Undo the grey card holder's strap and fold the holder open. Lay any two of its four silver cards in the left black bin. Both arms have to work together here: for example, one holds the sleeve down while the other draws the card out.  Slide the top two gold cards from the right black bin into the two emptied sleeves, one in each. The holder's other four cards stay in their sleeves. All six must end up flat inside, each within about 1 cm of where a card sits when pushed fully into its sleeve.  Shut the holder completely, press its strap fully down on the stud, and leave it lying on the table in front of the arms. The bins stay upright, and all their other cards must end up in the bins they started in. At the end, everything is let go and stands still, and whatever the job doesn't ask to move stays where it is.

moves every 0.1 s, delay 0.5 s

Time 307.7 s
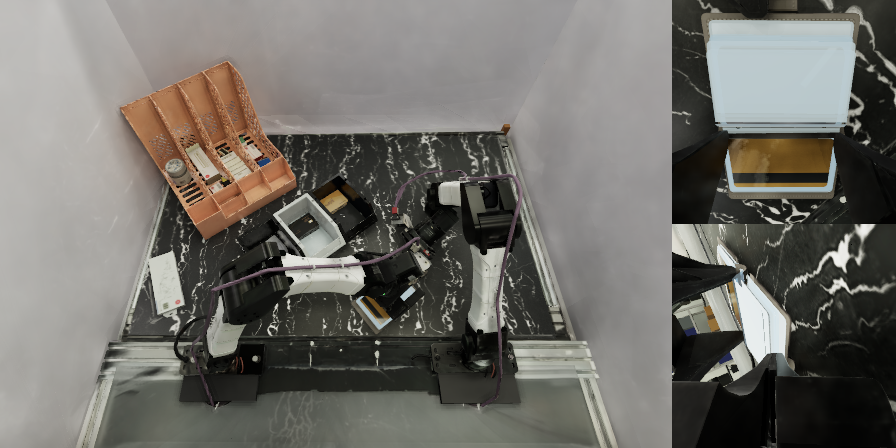C559 R544736350430551451539586533000 L532735334536589527561499421084

L503500501
L504500502
L505501502498501503500
L503501502495501506500
L501501501493501509500
L494502499492501511500
L489504497491501513500
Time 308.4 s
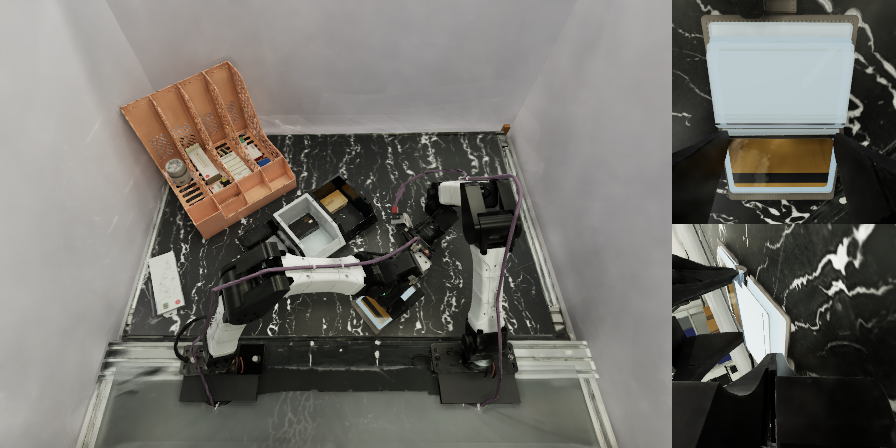C559 R544736351429551451539586533000 L532736334537589527561498421084

L485505496490501514500
L485505495492501512500
L484505494493501509500
L484505494495501507500
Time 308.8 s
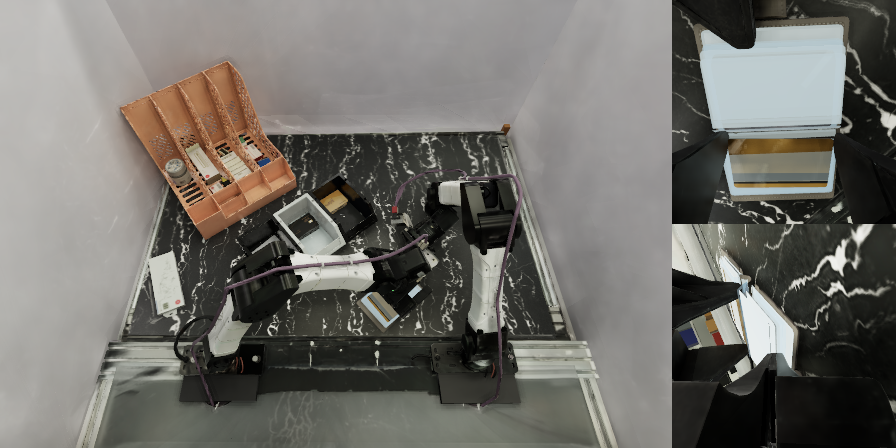C559 R544737351429552452539585534000 L537735336534590525561498421084

L484504495496501507500
L485504496496501506500
L485503496496501506500
L487503496497501505500
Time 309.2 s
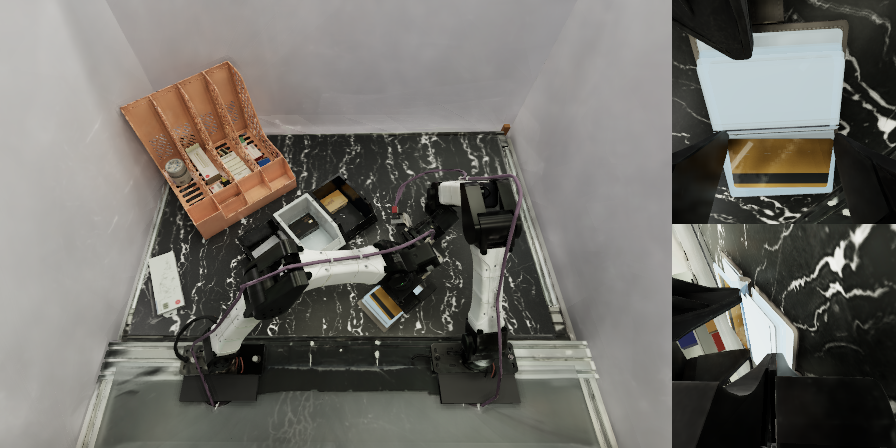C559 R544737351429552452539585534000 L538735336529594521562499421084

L490502497498501504500
L494501498499501503500
L497501498
hold
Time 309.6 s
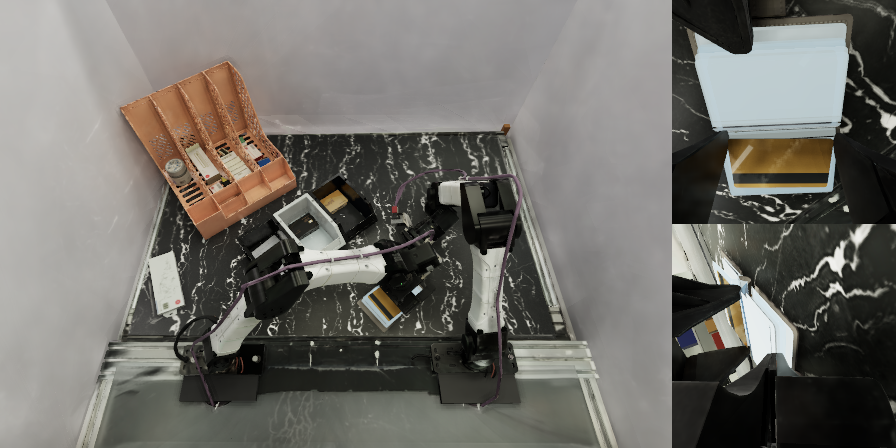C559 R544737351429552452539585534000 L536736335526595519562499421084

hold
hold
L502500501
L502500501
